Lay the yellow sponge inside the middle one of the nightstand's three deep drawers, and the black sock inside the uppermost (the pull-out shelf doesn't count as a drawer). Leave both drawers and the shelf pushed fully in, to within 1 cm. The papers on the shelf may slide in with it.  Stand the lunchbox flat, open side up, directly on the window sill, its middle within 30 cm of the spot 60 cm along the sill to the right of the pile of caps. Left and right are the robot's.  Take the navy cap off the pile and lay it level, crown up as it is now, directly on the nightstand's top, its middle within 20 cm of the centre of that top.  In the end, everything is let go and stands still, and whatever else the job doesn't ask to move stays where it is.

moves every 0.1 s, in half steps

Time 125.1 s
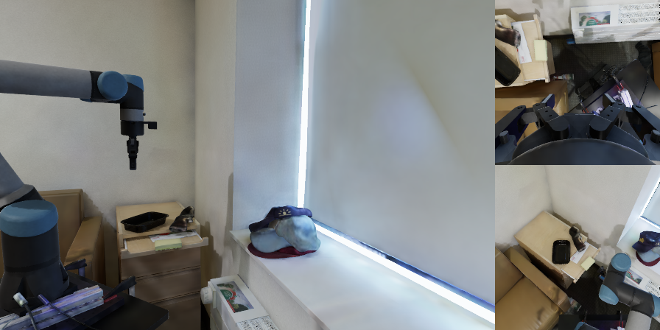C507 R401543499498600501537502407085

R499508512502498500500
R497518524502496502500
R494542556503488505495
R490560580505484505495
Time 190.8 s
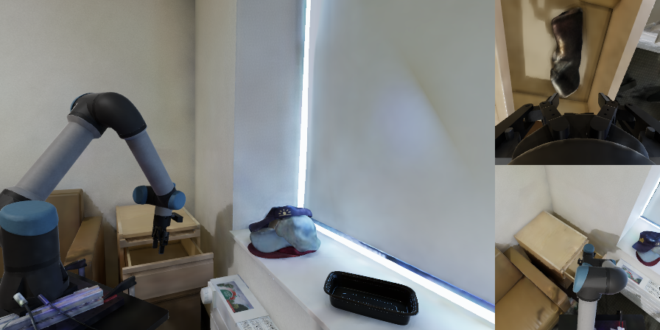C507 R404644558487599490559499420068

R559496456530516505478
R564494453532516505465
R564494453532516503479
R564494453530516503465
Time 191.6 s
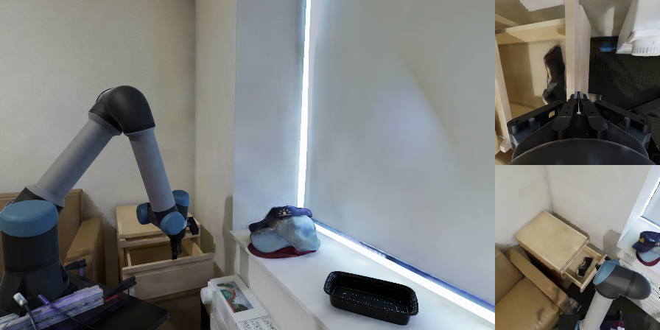C507 R426644542485594529543533416002

R518556475508504502500
R496554499
R491532512
R486514524
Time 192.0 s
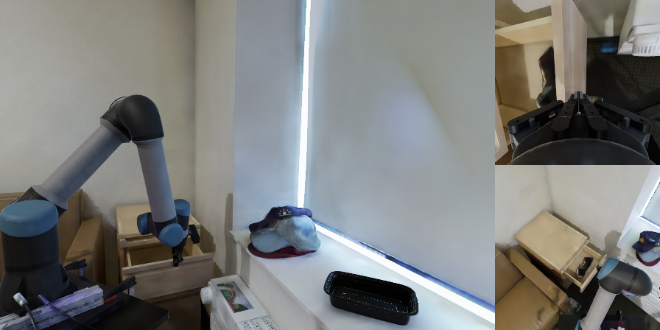C507 R427651542485594531542535416001

R487508522503500503499
R487506522505500503499
R489504522507500504499
R488504526507500504499
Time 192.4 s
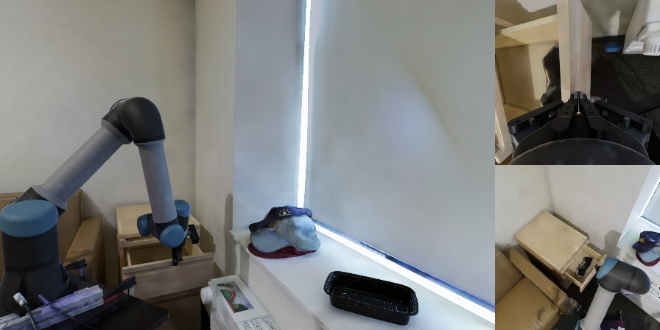C507 R425651546483592534541538417001

R487504532507500504499
R483504541509500506499
R481504547511498507499
R477504556515498507499
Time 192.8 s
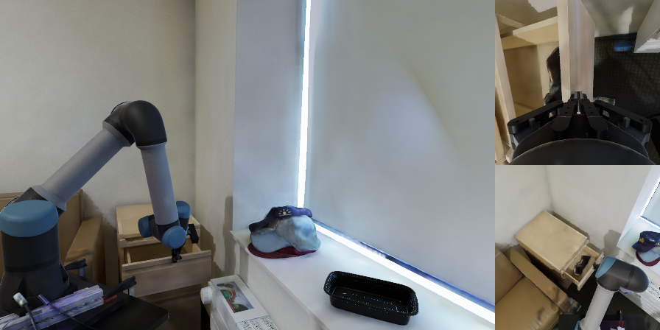C507 R422651553480590540539544419001

R474504560517500508499
R472506570521500509499
R469506575520500511499
R466506587522498511499
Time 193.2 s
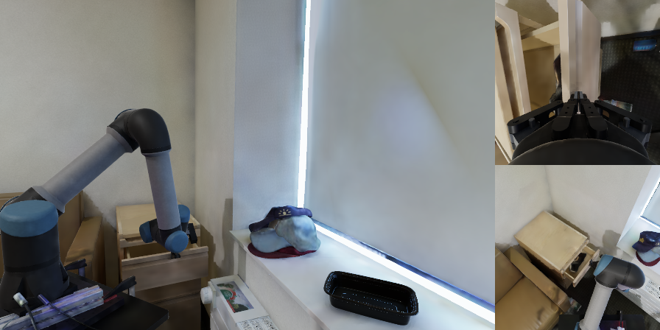C507 R418652565475583550537556425001

R463504590524500512499
R464504588524500512499
R465504582522500511499
R469506573518498510499
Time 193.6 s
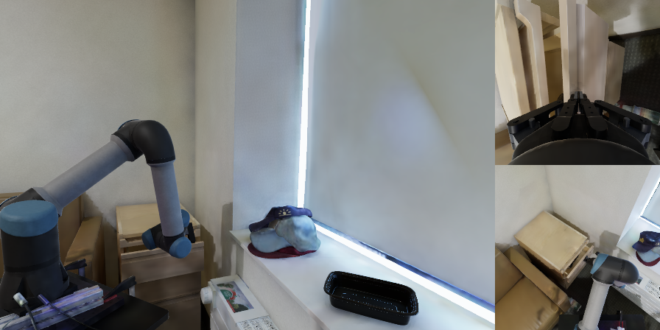C507 R412652580470573561532568434001

R471506565517498508499
R476504552515500507499
R478504544513500507499
R484504533509500506499
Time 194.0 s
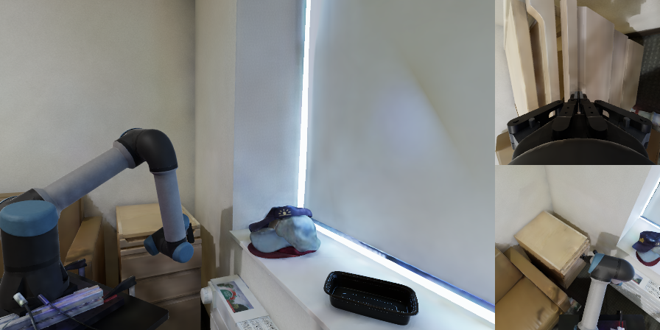C507 R408652590467566567529575441001

R486504526505498503499
R491504512
R492504506
R496504501
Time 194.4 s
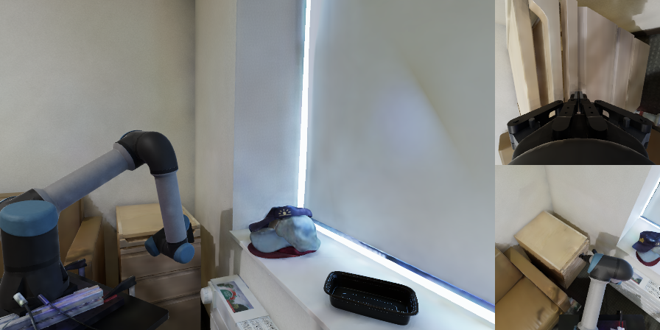C507 R408652592466565568529576442001

R496504501
R496504501
R496504501
R496504499
R496502499
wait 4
R505494487498500500499
R512484476497500497499
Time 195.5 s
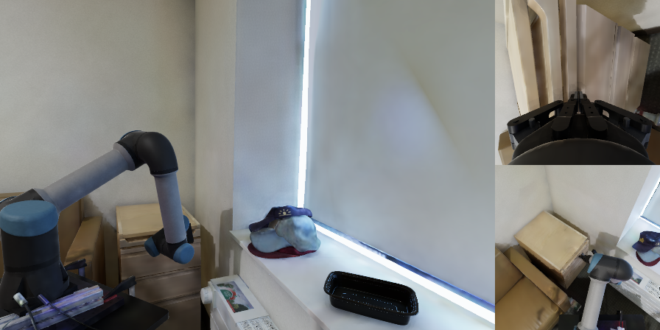C507 R407652591466565568529576442001

R531462445491502494499
R546444424488504491499
R573428406493510486499
R589424407502514484499
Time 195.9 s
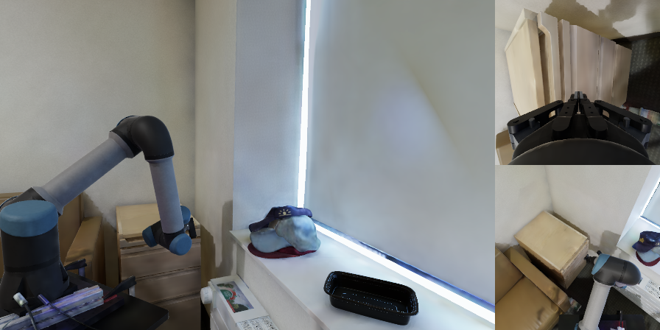C507 R416643577472570565531571437001

R603424408510518482499
R606424413514520483499
R608424414517522481499
R608422414517522481499
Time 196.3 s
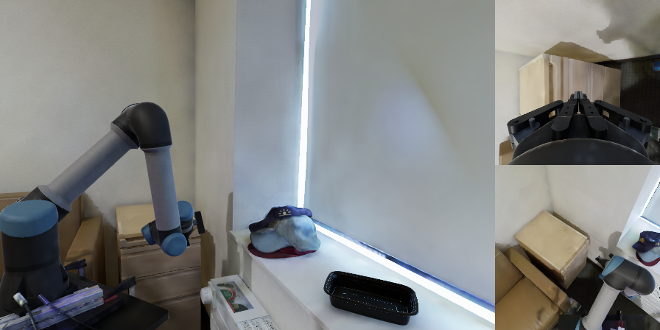C507 R434630561488567574531573439001

R608424412517522481499
R608424412517522481499
R606424411517522481499
R606424411517522479499
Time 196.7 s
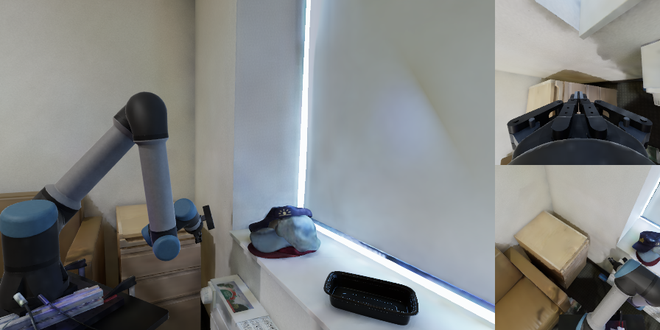C507 R453617546506559581532576443001

R606424411517522479499
R606424411517522481499
R608426414518520482499
R610428414518518482499
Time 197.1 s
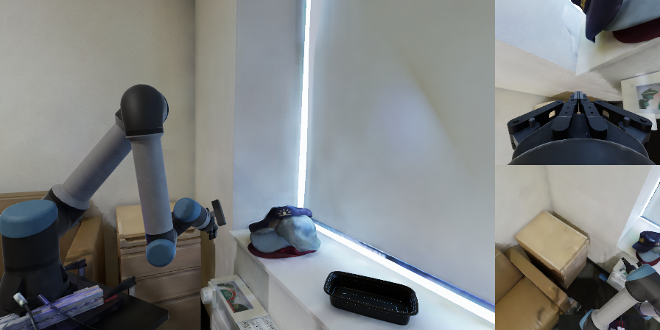C507 R472604530523548585533578447001

R618440420523514481514
R628448424527510481506
R637466437533502483517
R642476444535498483507
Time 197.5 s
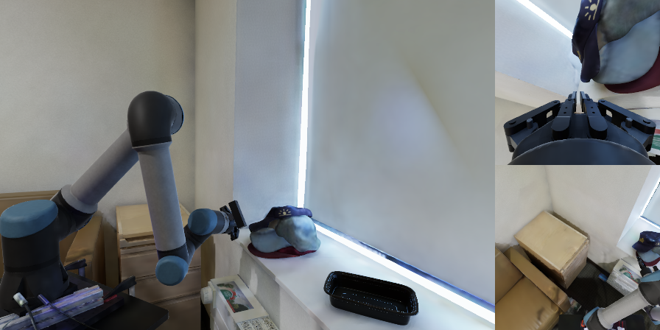C507 R495595518531529590540582460013

R636494459536492486521
R628502467536490486512
R593506480527490490516
R565506486518492494509
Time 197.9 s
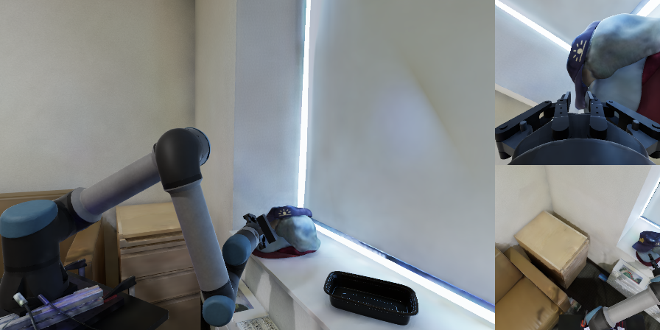C507 R515596513527507596549585480031

R528502492507496497500
R516502493
R503500495
R505498495
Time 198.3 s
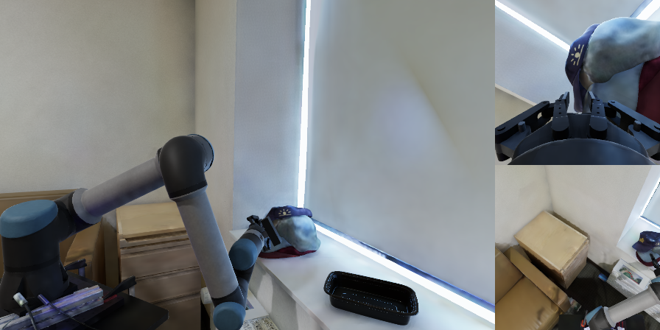C507 R518596513525505597550585482034

R505498495
R505498495
R503498497
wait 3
R504498511
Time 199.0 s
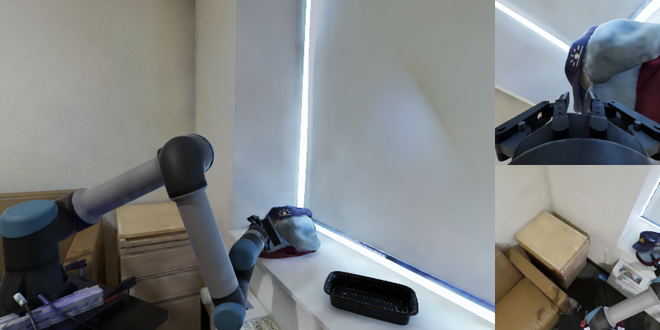C507 R518596512526505596550585482034

R505496524
R510498545
R514500558
R512504554
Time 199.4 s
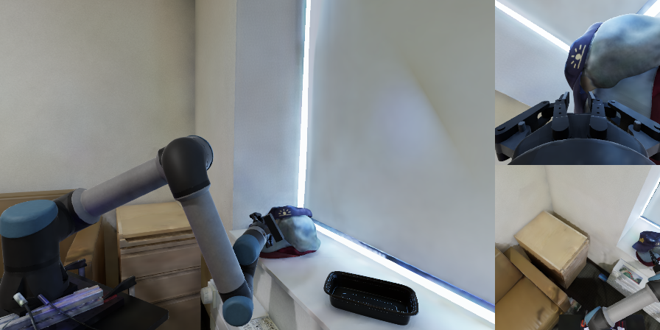C507 R521595520526505596550585482034

R507504541
R504506530
R504506528
R502506517500500500466
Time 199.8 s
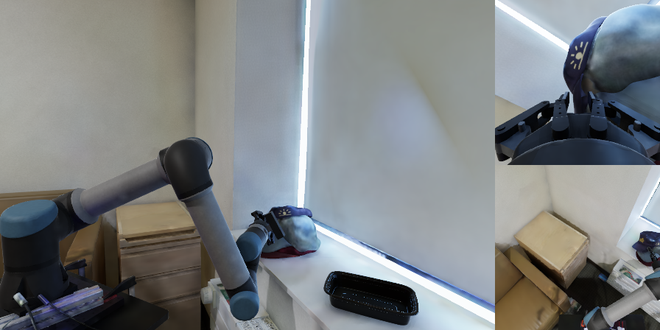C507 R522595525526505596550585482034

R500504508500500500466
R497504503500500502466
R497504503500500502480
R497504503500500502485
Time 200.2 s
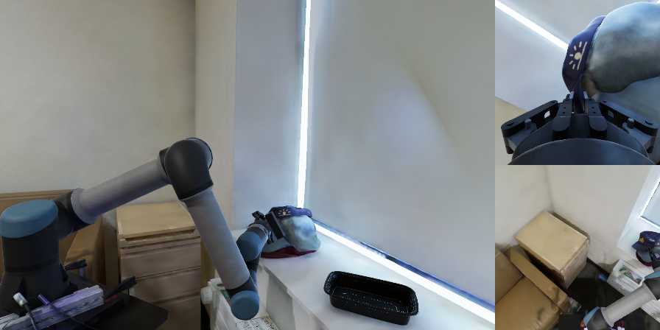C507 R522596525526505596550585482014

R497502503500500500485
R498502502502500500486
hold
hold
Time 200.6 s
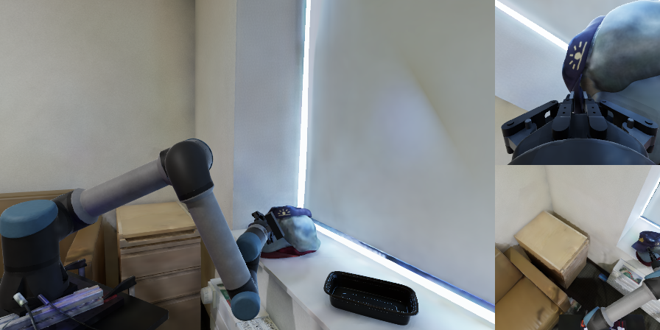C507 R522596526526505596550585482013

hold
hold
hold
hold
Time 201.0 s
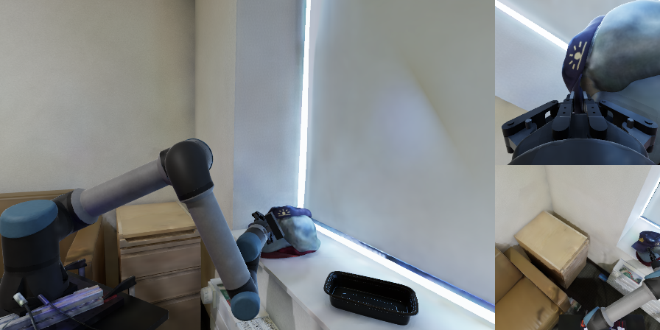C507 R522596526526505596550585482013

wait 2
R500488500
R500474500
R500446498
R499426496
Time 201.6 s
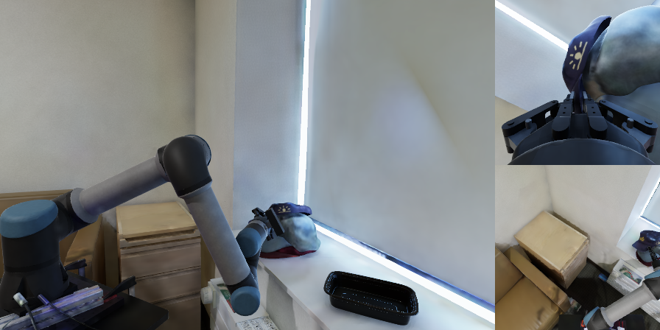C507 R522591525526505596549585482013

R496404489
R496394483
R496412483
R499438487
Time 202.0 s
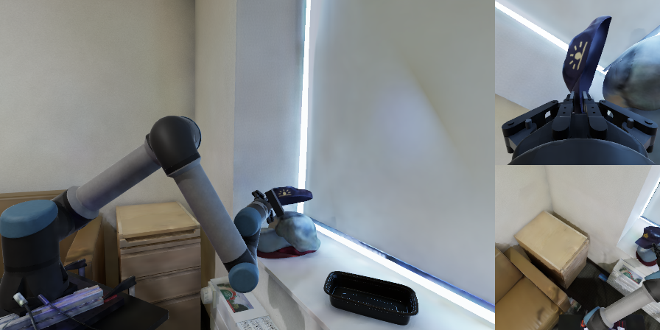C507 R521575523526505596549585482013

R499472494
R501484496
R498494498
R498494498
R498494498
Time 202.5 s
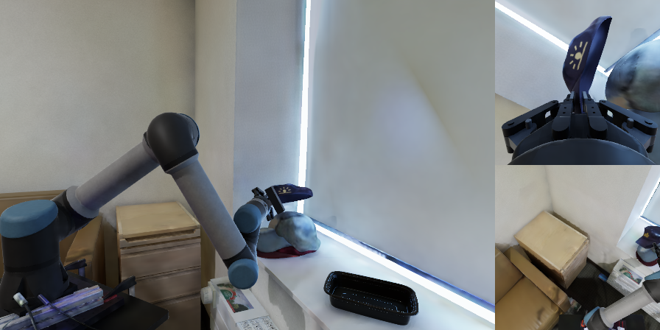C507 R521573523526505596549585482013

R500492498
R500496498
hold
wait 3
R486500497498502500490
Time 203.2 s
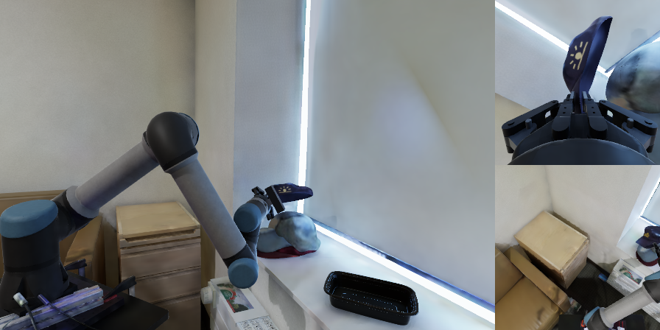C507 R521572523527505596550585482013

R473500494
R436498486496508501490
R408498479495512503490
R377498474493516503490
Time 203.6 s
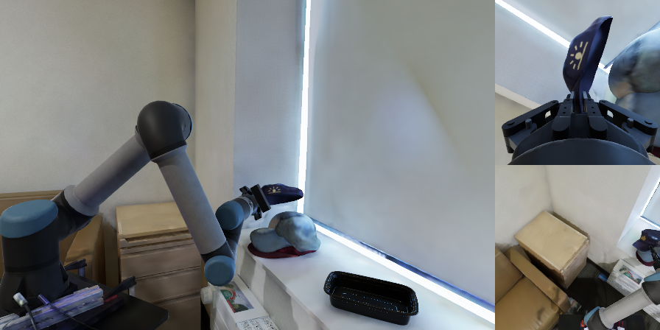C507 R508572520532508595547585477013

R369500473493518503490
R361500481494516501490
R361500491493512503490
R362504514494504501490
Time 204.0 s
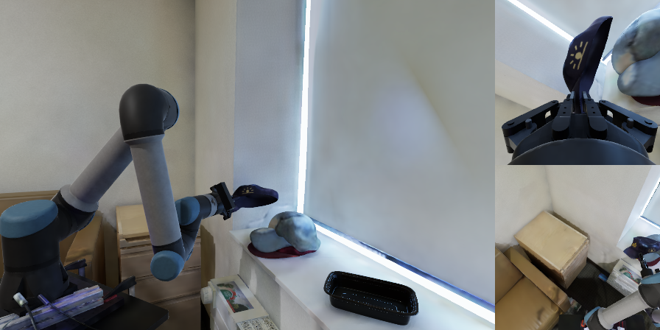C507 R483572517540512591544585470012

R362506528
R368508550498494500490
R371508563498490502490
R378512577498486502490
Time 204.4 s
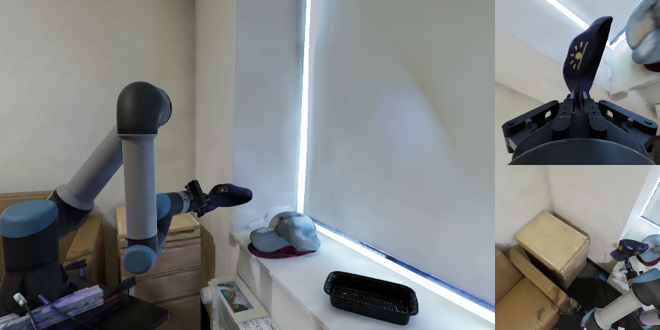C507 R459574526536514592545584470012

R379512583500484500490
R382514586500482500490
R380514588500482500490
R382516586500482502490
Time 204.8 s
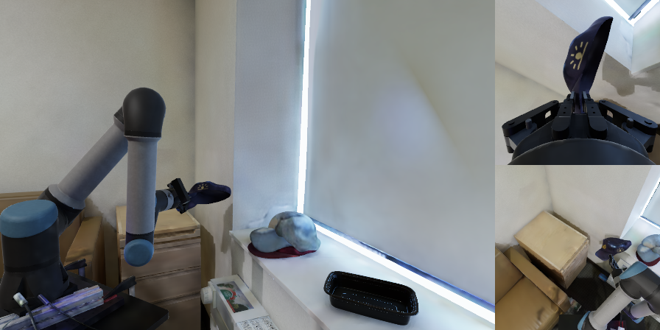C507 R437575541526514596548584475012

R382516586500482502490
R386518589500482502490
R385518591500482500490
R390520596502482500490
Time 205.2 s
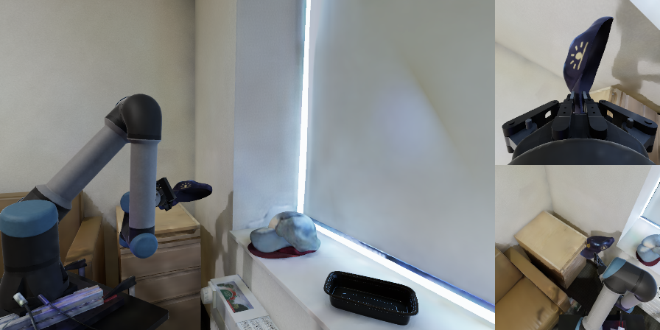C507 R416578558515514598551584480012

R394522597500482500490
R399528602500484500490
R401530605500484500490
R406532610502482502490
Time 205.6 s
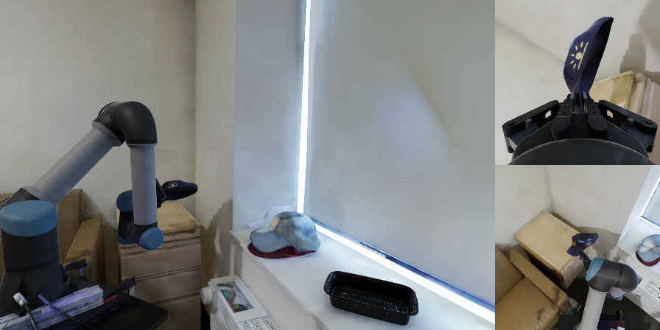C507 R398582576504513599553584486012

R409534611500482502490
R415538614500482502490
R416540616500484500490
R420540617502482500490
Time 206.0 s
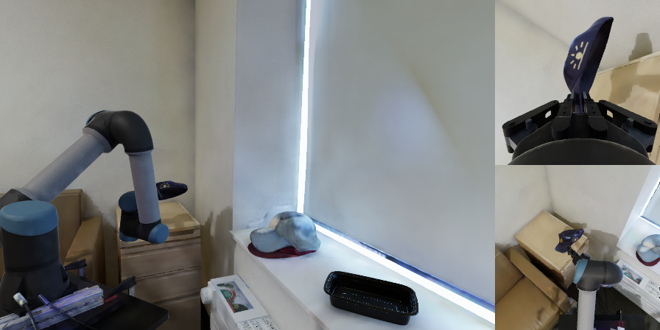C507 R382588597493513599554584493012

R418540617500482500490
R422544611500484500490
R422550608500484500490
R446576576500490500490
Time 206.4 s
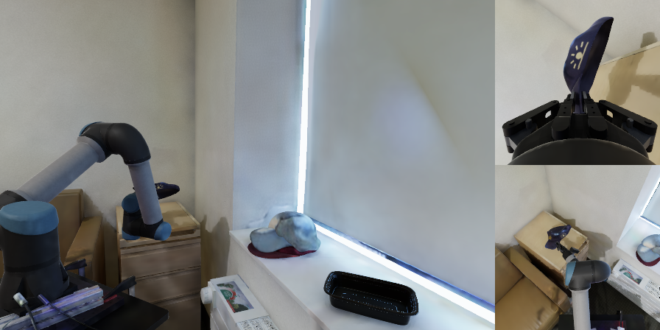C507 R369595616483512598554584499012

R467600548500492502490
R486602515
R492588506
R496562501
